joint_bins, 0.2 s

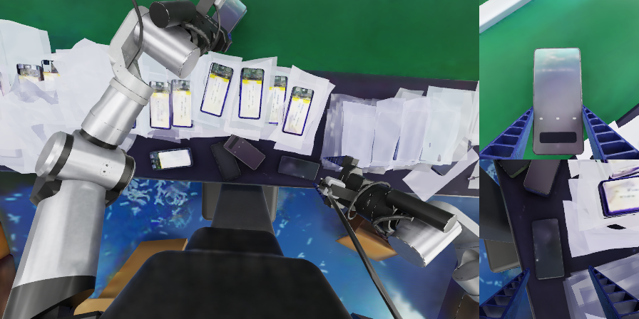R joints 29 -86 16 -136 -66 34 -131, 139 -250 105, 11 46 -88, 97 -26 -1, 84. L joints -50 23 -36 -61 42 53 93, 535 76 56, 44 -30 -84, -58 -82 -1, 65. Camera 311 2 716, -23 -1 -97, 6 -100 -1

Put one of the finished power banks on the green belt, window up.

128 128 128 128 128 128 128 208 126 119 128 149 126 114 131 129
